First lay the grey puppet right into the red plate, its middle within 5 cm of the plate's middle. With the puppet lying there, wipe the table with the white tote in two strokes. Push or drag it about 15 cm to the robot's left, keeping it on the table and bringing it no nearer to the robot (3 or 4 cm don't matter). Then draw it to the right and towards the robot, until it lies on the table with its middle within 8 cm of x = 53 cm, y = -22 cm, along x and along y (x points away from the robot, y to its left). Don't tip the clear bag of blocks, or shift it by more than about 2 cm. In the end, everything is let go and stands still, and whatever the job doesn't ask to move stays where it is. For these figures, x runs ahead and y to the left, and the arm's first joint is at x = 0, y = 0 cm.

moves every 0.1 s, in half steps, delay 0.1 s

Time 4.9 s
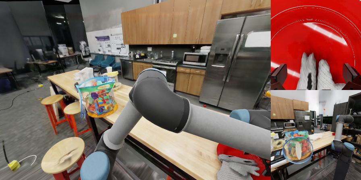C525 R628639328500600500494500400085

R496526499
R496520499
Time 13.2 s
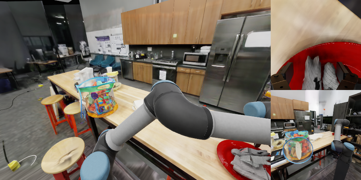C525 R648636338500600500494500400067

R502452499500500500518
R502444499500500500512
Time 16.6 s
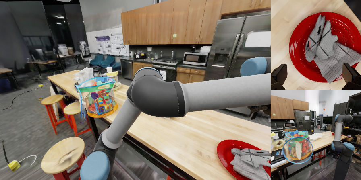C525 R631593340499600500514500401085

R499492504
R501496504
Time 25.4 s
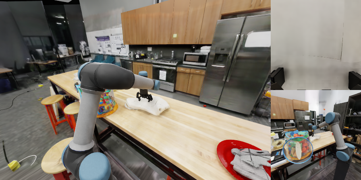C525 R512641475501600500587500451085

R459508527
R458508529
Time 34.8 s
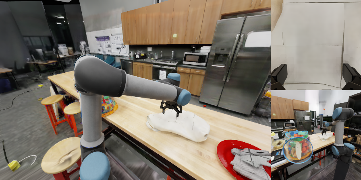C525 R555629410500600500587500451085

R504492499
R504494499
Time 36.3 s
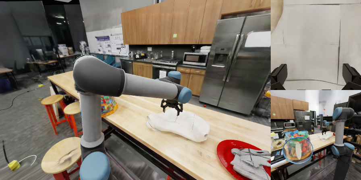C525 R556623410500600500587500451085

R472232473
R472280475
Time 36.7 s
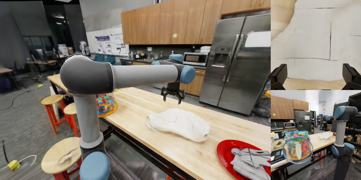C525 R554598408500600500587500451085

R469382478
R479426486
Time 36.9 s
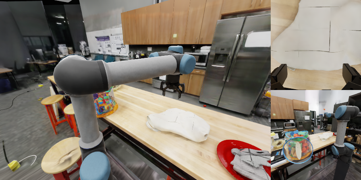C525 R551585406500600500587500451085

R488460492
R495480496
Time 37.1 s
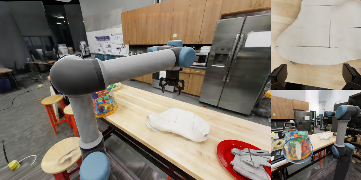C525 R550582405500600500587500451085

R496492499
R498496499
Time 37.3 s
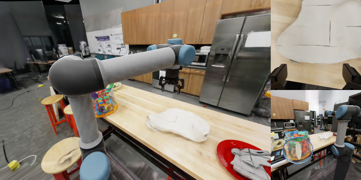C525 R550581405500600500587500451085

hold
hold
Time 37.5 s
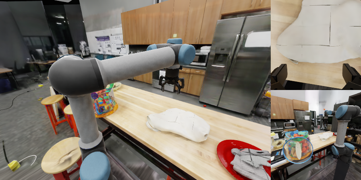C525 R550580405500600500587500451085

hold
hold
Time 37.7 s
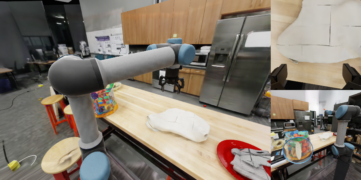C525 R550580404500600500587500451085

hold
hold
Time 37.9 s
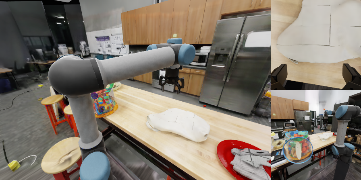C525 R550580404500600500587500451085

hold
hold
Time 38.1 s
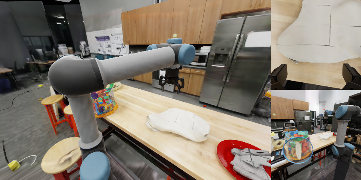C525 R550580404500600500587500451085

hold
hold
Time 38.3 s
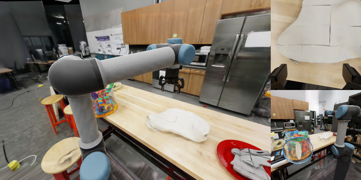C525 R550580405500600500587500451085

hold
hold
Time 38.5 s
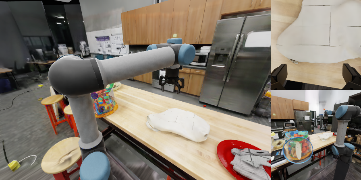C525 R550580405500600500587500451085

hold
hold
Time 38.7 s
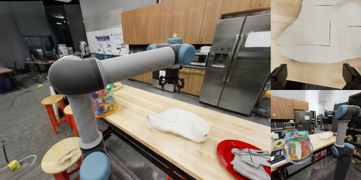C525 R550580405500600500587500451085

done
